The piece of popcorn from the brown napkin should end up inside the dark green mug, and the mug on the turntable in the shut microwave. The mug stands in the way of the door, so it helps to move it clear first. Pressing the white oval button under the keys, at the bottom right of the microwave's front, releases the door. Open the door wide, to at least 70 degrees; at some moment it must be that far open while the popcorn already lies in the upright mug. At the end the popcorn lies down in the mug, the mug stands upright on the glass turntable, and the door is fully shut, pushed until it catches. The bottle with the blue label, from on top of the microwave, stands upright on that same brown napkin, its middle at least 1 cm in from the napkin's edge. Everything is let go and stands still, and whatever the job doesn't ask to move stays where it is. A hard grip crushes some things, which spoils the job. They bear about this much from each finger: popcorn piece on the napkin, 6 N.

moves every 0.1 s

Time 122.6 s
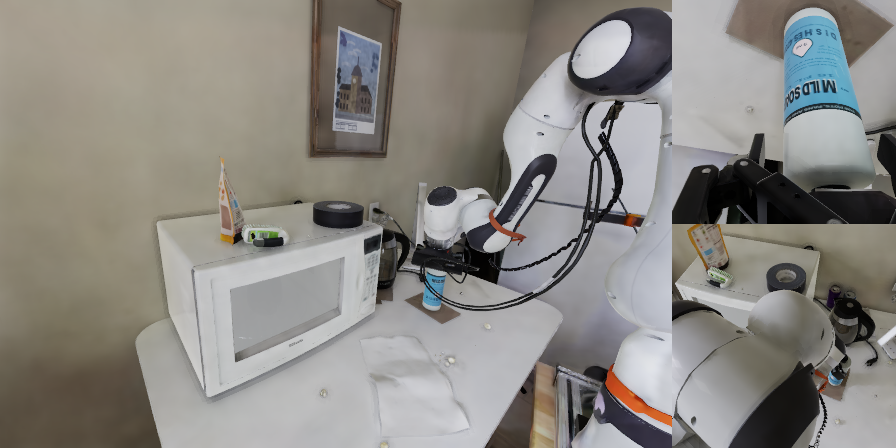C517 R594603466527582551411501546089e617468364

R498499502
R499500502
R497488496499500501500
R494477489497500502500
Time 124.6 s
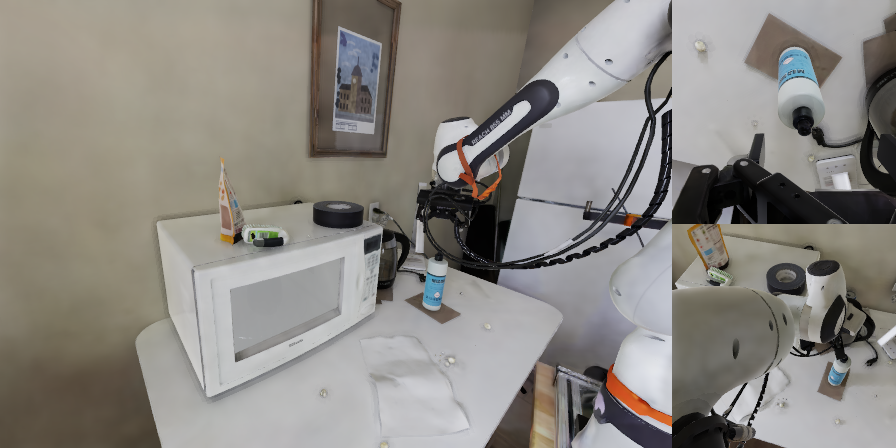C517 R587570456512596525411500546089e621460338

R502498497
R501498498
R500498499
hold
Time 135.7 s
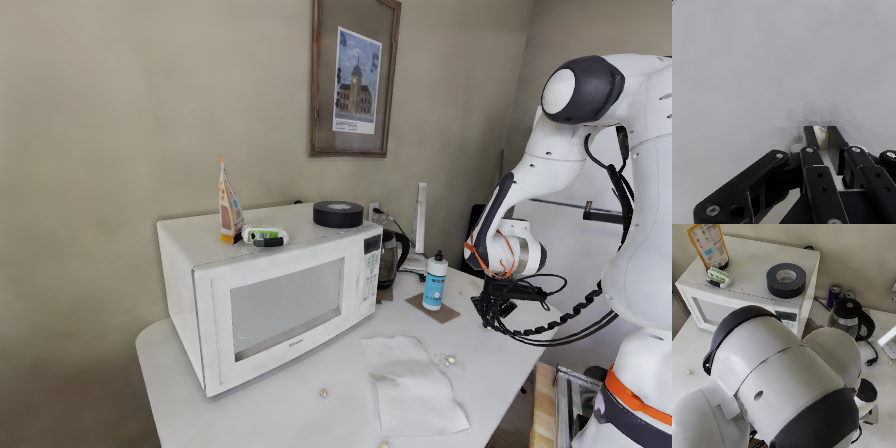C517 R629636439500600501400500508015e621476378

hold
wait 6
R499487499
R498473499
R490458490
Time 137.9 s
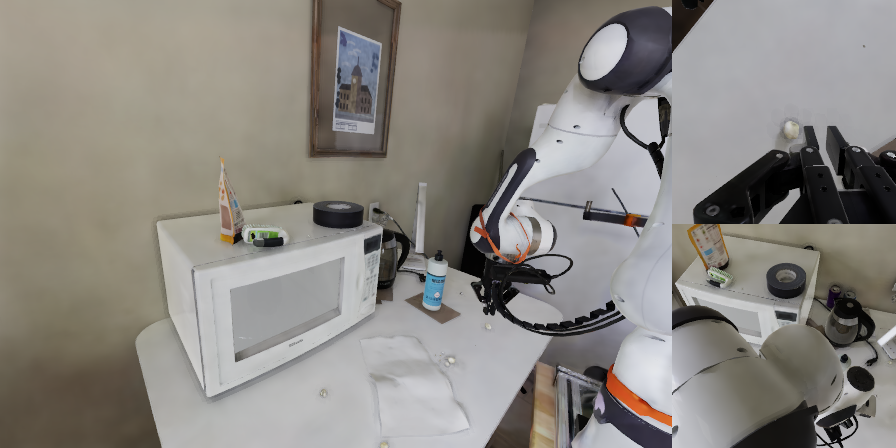C517 R624621434500600501400500507015e622466362

R501500503
R501500503
R500500502
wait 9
R505509505500500500519
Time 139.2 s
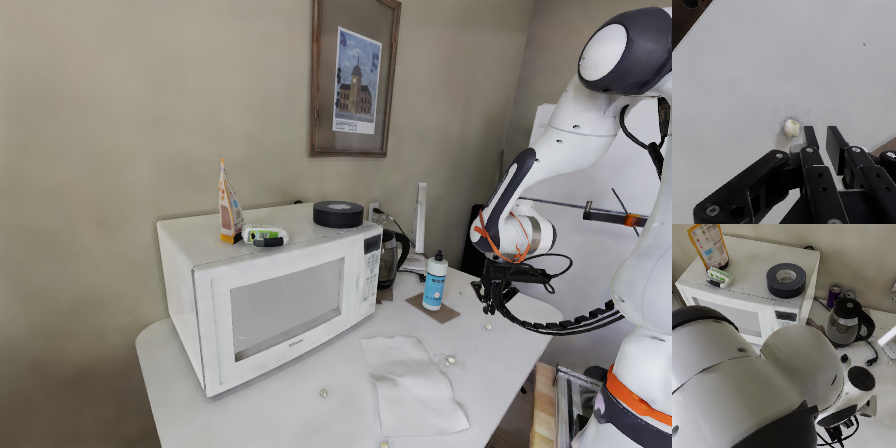C517 R625621434500600501400500507017e622467362

R510516509500500500519
R514523513500500500516
R515527515500500500507
R512524514
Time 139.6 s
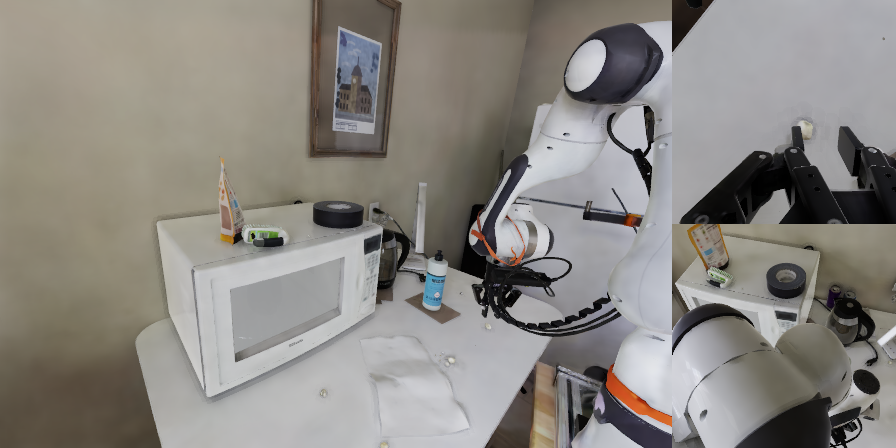C517 R628626436500600498400501508034e621469368

R508523512
R503520509
R501517507503500501500
R501515506503500501500
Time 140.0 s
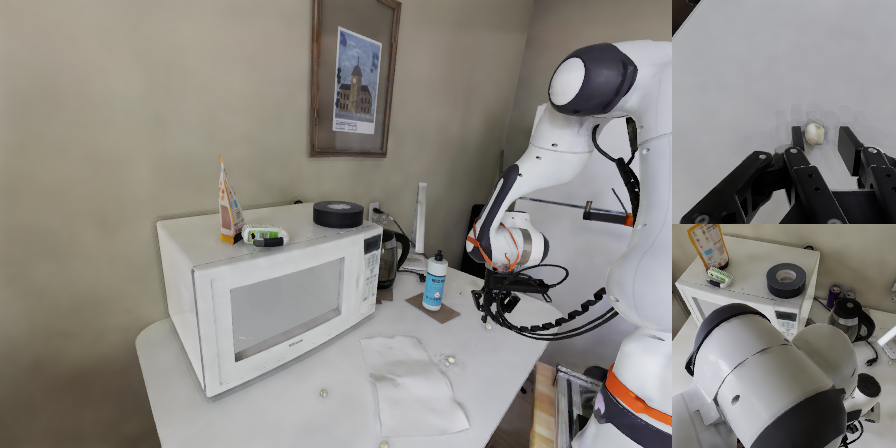C517 R629632437501600497400501508034e620473374

R501513506503500501500
R502511506504500500500
R502511506504500500500
R501510505503499500500
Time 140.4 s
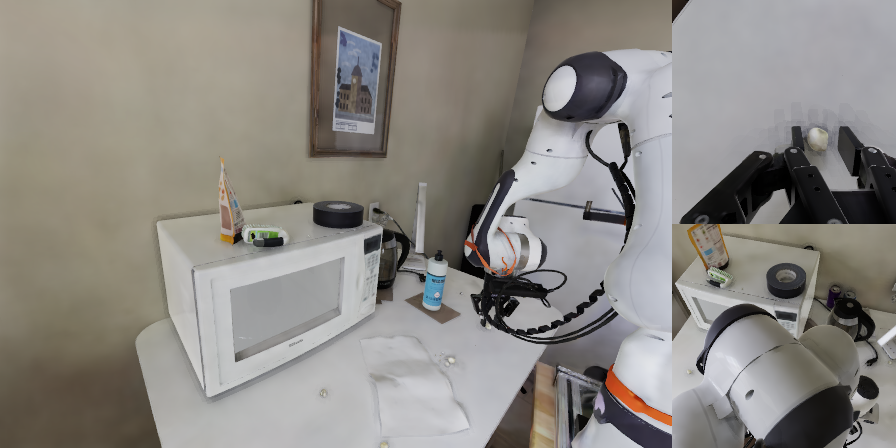C517 R629635437501600498400501508034e620475377

R501508505503499501500
R501505505503500501500
R502502505503500501500
R502500505503500501500
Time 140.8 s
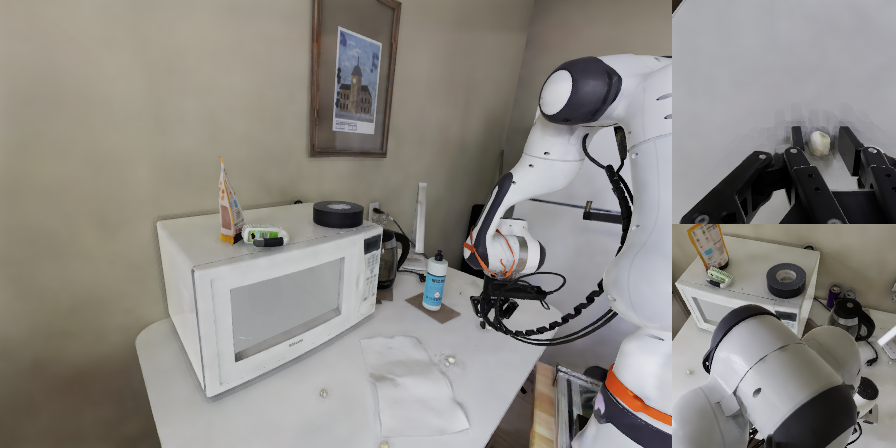C517 R629637438501600497400501508034e620476378

R501500504504500501500
R501500504503500501500
R501500502
hold
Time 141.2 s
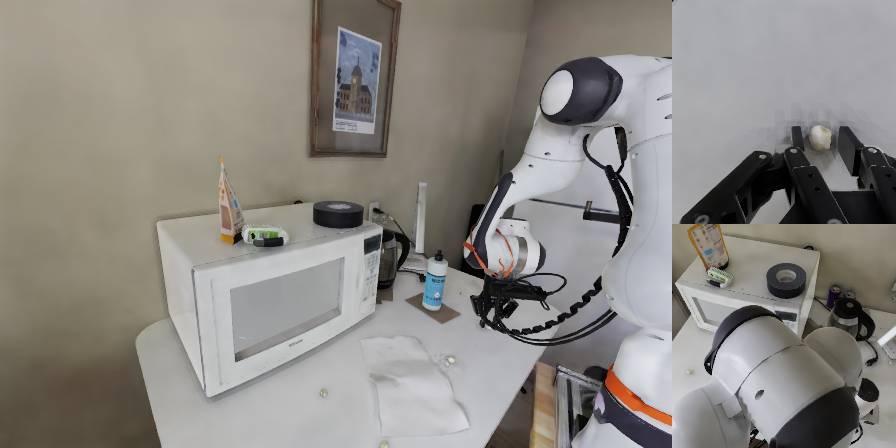C517 R630637439500600499400500508034e621476378

hold
hold
hold
R500500498
R500500498
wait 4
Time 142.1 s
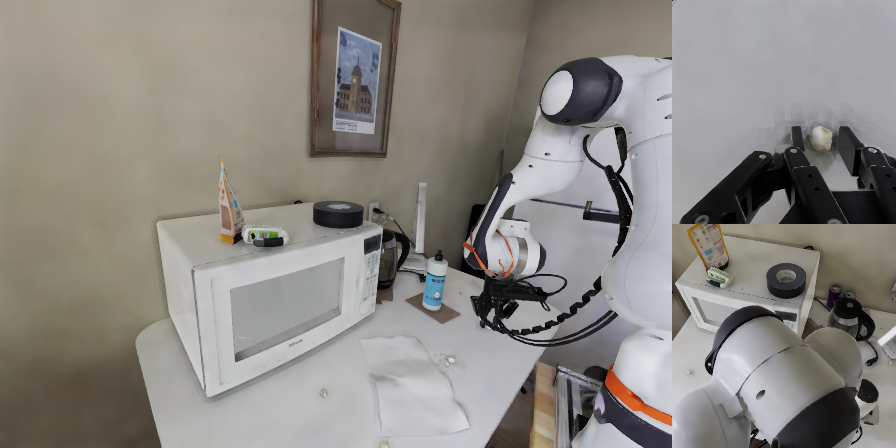C517 R630637439500600500400500507034e621476379

hold
R500499500500500500478
R500499500500500500478
R500499500500500500481
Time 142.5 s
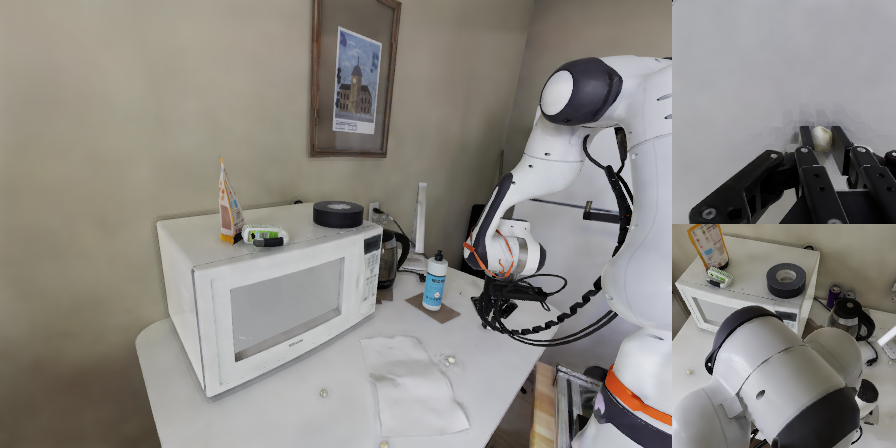C517 R630637439500600500400500507017e621476379

R500499500500500500491
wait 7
R500490500
R500481500
R500468499
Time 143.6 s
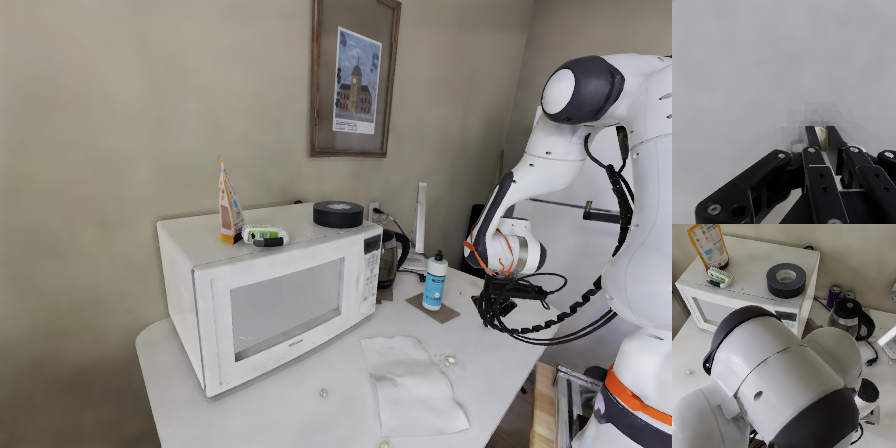C517 R630635440500600501400500507013e621475377

R499458497
R498465494
R497475492
R497487491
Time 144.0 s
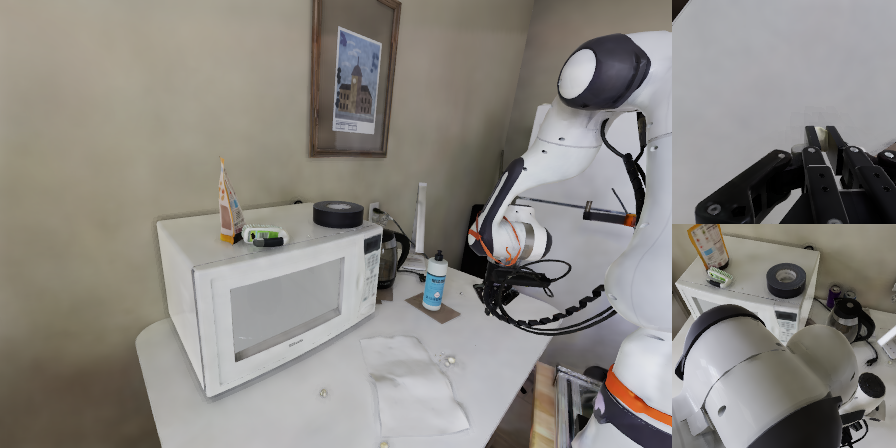C517 R630626441499600503400499507013e622471370

R498496491
R499499492
R499499494
R499499496
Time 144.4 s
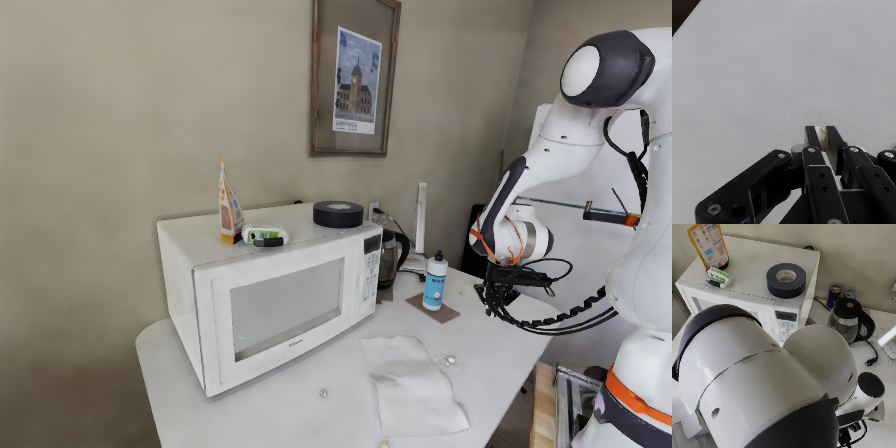C517 R630626439500600501400500507013e622470369

R499498498
R500498500
hold
hold
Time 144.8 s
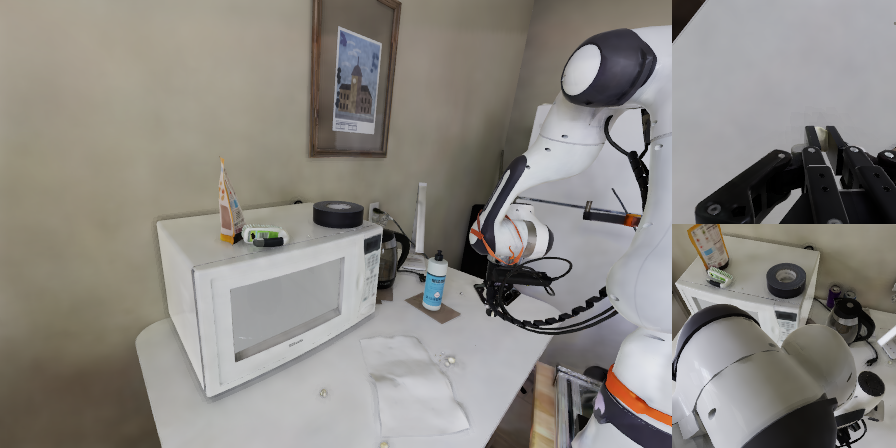C517 R630625438500600500400500508013e621470368

hold
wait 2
R485498499
R471495497
R468494496
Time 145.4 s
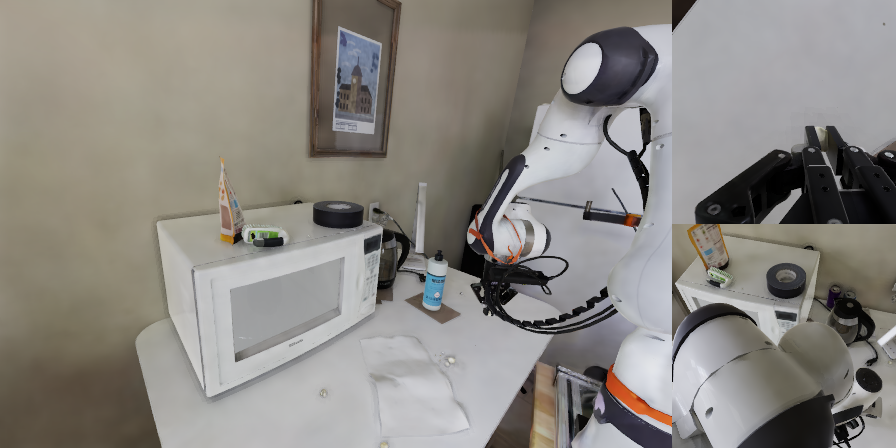C517 R626625439500600500400500507013e620469368

R461493494
R459492492
R456491491
R464492492
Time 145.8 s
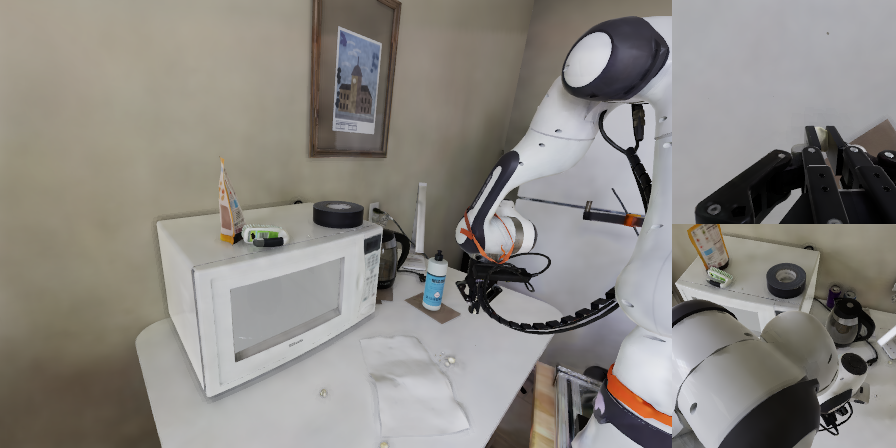C517 R613623437500600500400500507013e617468365

R463492491
R461493490
R456492489
R463494490
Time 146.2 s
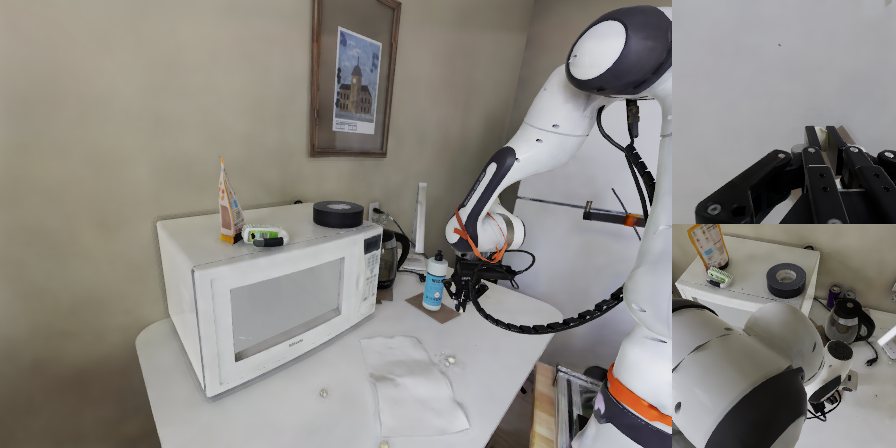C517 R601620435500600500400500507013e615467362

R462494488
R462495485
R458495482
R465495484
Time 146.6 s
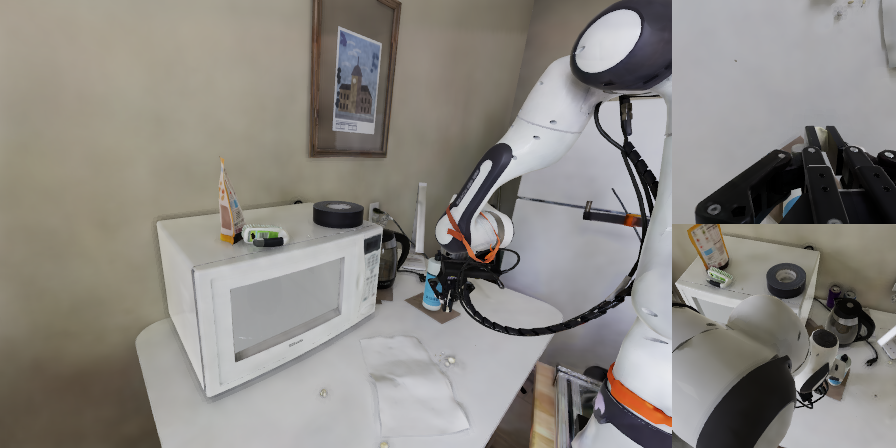C517 R590619431500600500400500507013e613466359

R465496481
R465496478
R461497475
R468497478
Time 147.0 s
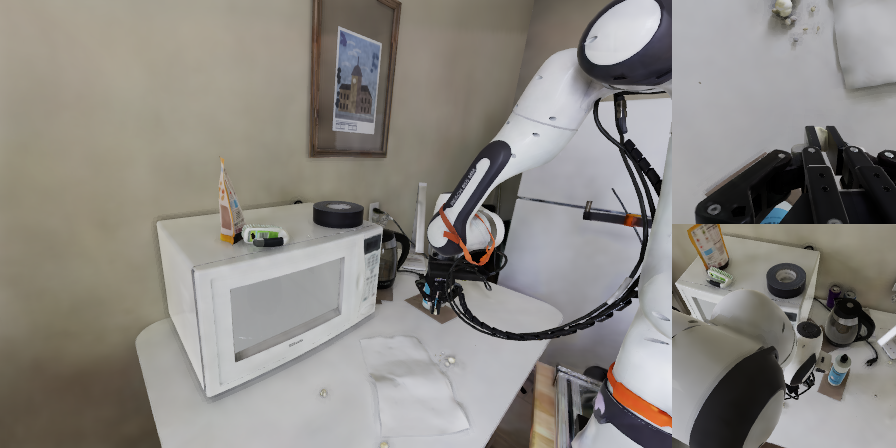C517 R579618426500600500400500507013e611466356

R468498475
R468498473
R465498470
R470499474
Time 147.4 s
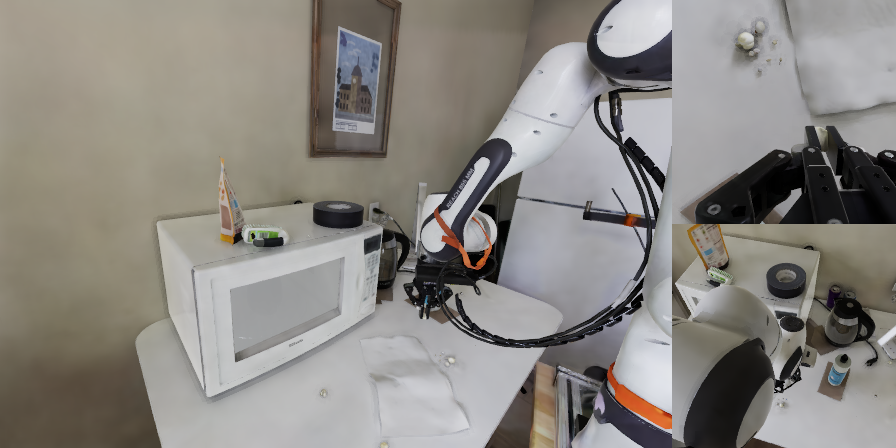C517 R569617418500600500400500507013e609465354

R471499472
R471500470
R469500466
R474500471
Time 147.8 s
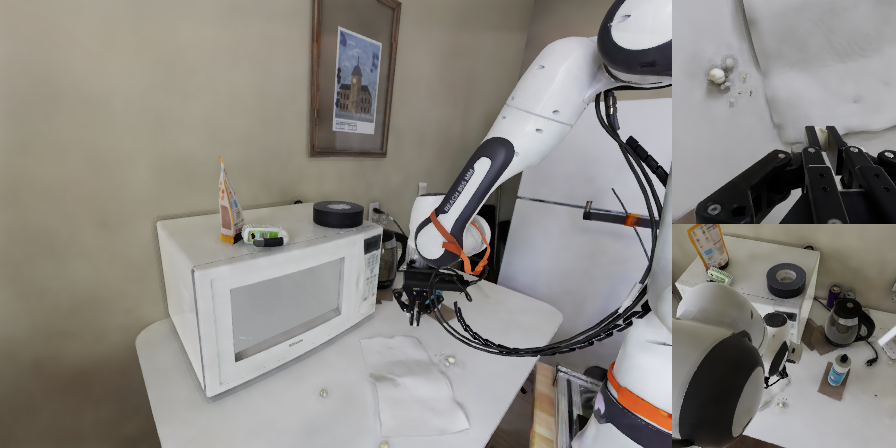C517 R560617410501600499400501507013e608465351

R475501468
R475502466
R473502462
R477502468
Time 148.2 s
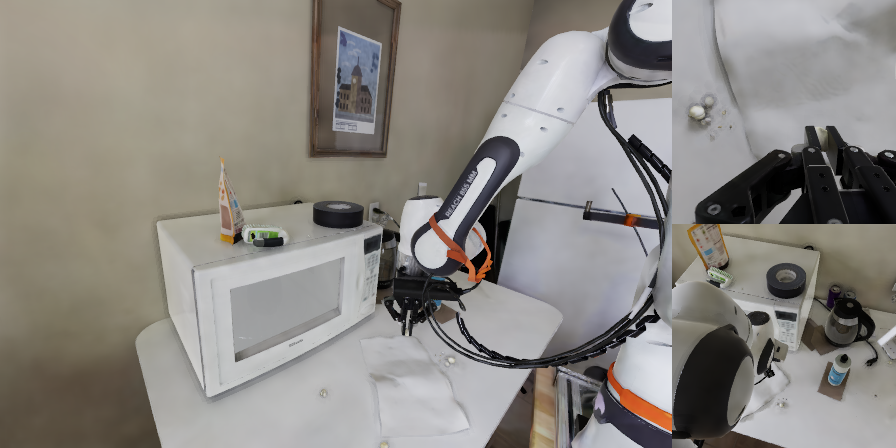C517 R553618400501600499400501507013e606464348

R479503466
R481504464
R480505460
R483504466
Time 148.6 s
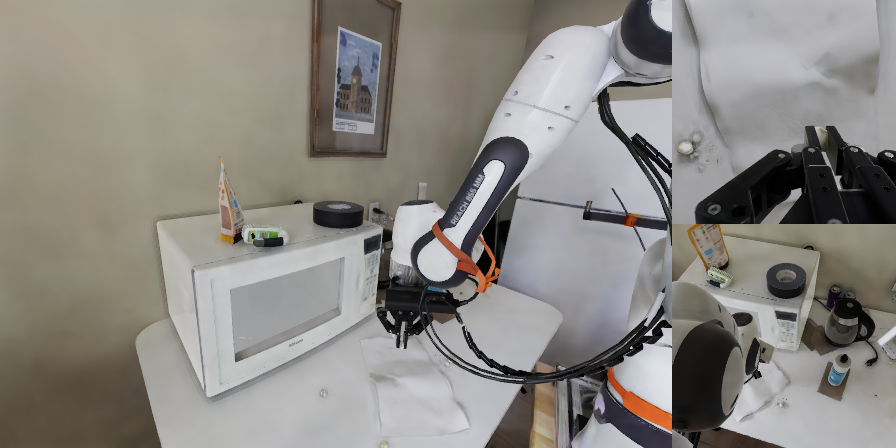C517 R548619389502600499400502507013e605464346

R485505464
R488506461502500502500
R488507456
R490506462502500503500
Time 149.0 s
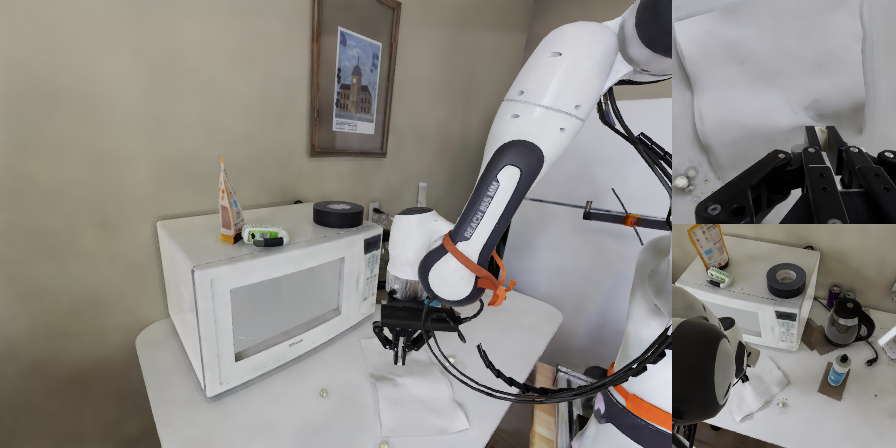C517 R544621377503600499400503507013e604464343

R491507461501500503500
R492508460501500503500
R491509458
R492509463
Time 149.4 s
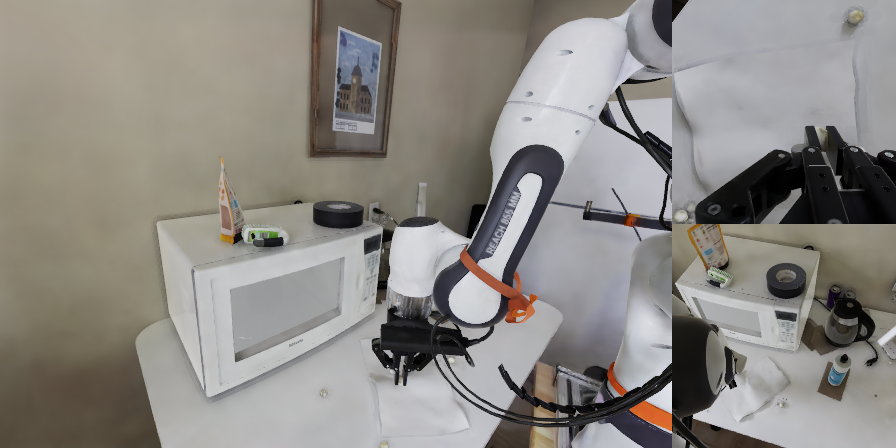C517 R543623366503600500400503507013e602464341

R492515471
R493519479
R493523484
R493525487
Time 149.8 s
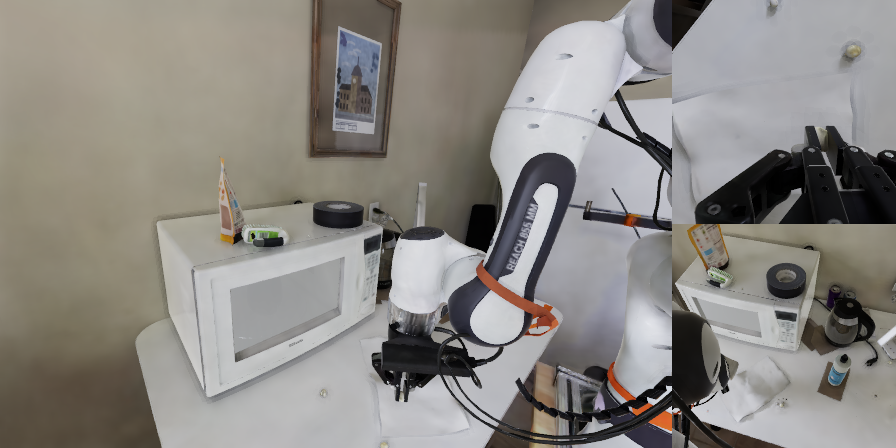C517 R542626359502600501400502507013e600465341

R494524490
R493522492
R492519494
R491518494
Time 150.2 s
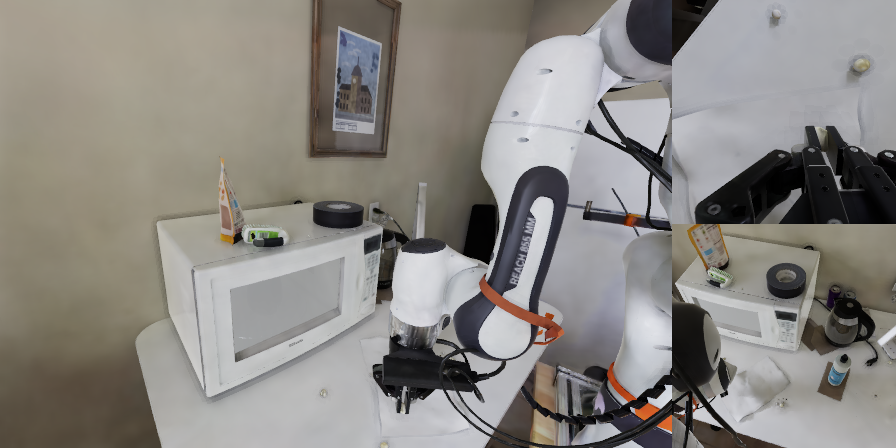C517 R543630357502600501400502507013e595467342

R490517495
R490517495
R490515496
R490512497
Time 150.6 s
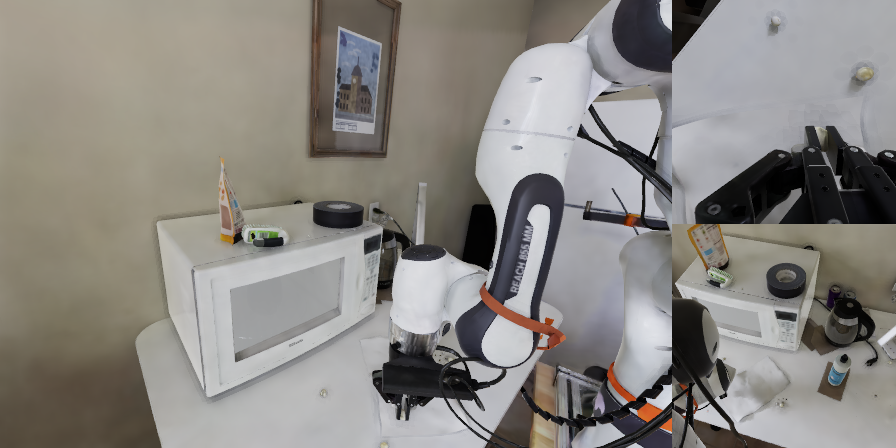C517 R543632356502600501400502507013e592468343

R490510499
R490508500
R491508500
R491508500
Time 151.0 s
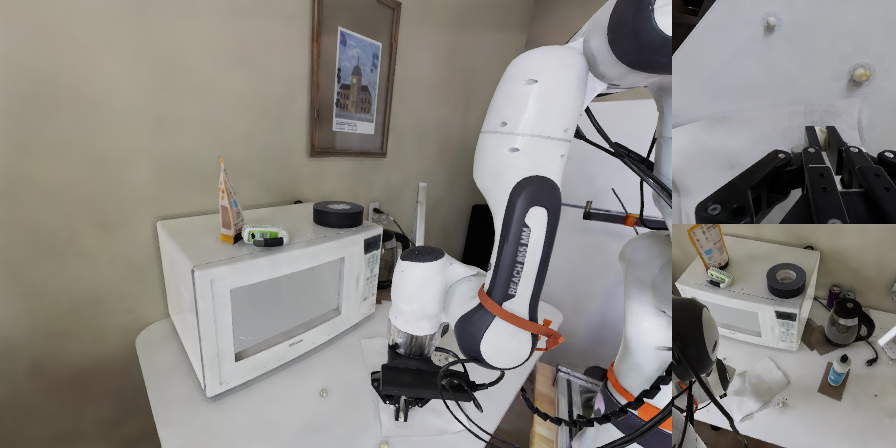C517 R542633355501600501400501507013e591469343

R493507499
R495506499
R497503500
R499501500
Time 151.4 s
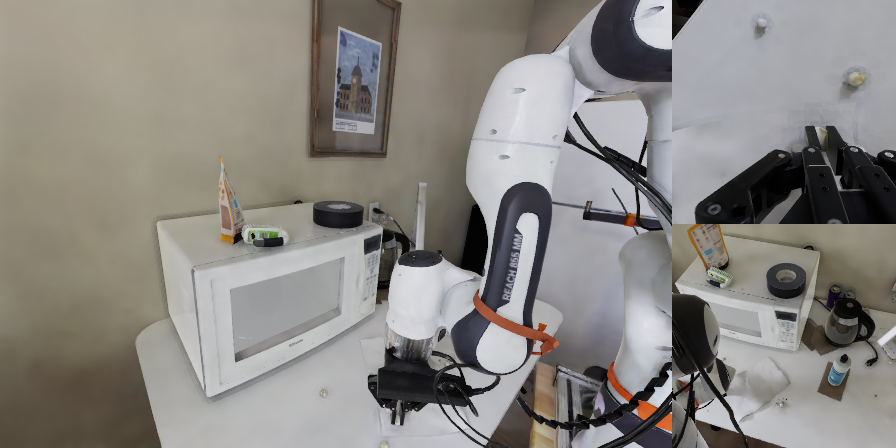C517 R540635355500600500400500507013e589470344

hold
R501498500
R501498500
R501498500
R501498500
R501498500
R501498500
R501498500
R501498500
R501498500
R501498500
R501498500
R501498499
R501498499
R502499499
